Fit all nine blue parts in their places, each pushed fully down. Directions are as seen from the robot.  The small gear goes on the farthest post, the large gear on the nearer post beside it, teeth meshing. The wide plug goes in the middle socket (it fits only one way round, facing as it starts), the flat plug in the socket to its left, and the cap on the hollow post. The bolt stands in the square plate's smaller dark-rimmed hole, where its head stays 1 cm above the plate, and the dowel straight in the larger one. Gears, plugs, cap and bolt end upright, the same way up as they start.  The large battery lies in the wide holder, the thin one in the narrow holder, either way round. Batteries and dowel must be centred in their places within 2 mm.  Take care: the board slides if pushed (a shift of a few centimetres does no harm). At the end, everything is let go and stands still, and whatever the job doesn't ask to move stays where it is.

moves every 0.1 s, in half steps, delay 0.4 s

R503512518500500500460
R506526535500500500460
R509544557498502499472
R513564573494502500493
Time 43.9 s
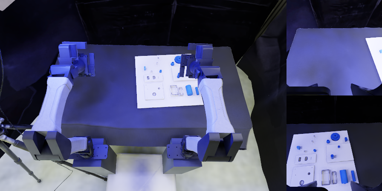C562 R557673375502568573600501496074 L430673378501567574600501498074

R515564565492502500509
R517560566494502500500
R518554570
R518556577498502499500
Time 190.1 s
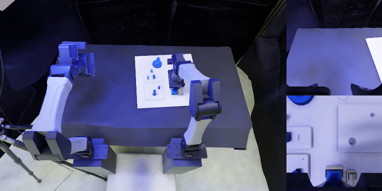C562 R545720379499595530600499506028 L430673378501567574600501498074

R500502513506500500490
R500502513506500500490
R500494506504500501514
R500486500500500500512
R499452502504500501512
R501420504508500500500
R528392505515500500500
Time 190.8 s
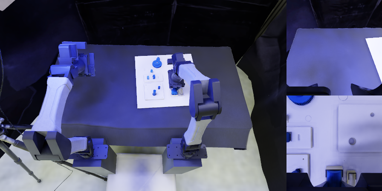C562 R545720379499595530600499506028 L430673378501567574600501498074

R555368505521500500500
R580392500520498498500
R598428495514498496500
R589464490508494496500
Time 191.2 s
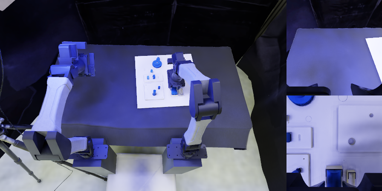C562 R545718379499595531600499506039 L430673378501567574600501498074

R583478488506492495495
R581480490508490496495
R578480493509490497500
R573492500509490499500
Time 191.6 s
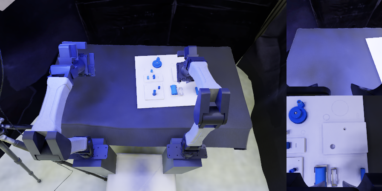C562 R558705382502591541600497502039 L430673378501567574600501498074

R564502503507488498500
R553512504504488499500
R537514503502490501500
R521526500497490501500
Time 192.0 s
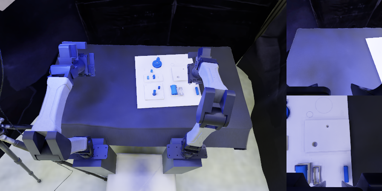C562 R571706380503591542600496501034 L430673378501567574600501498074

R509530499497492503500
R505532497497494503500
R505528497497496503500
R506522500
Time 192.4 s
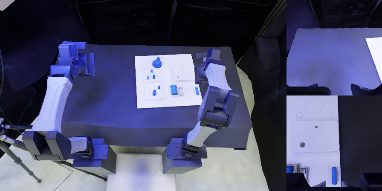C562 R580707381503590544600495503034 L430673378501567574600501498074

R506518500
R506516500497496501500
R507518498
R507516498
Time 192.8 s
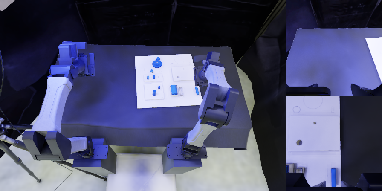C562 R580712380502591542600496505034 L430673378501567574600501498074

R507508498
R507504498
R507502498
R505502497
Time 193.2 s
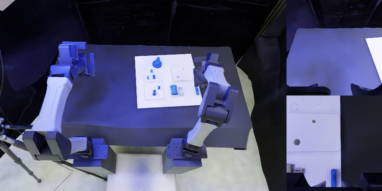C562 R580715381502591542600496505034 L430673378501567574600501498074

R503502497
R503502497
hold
hold
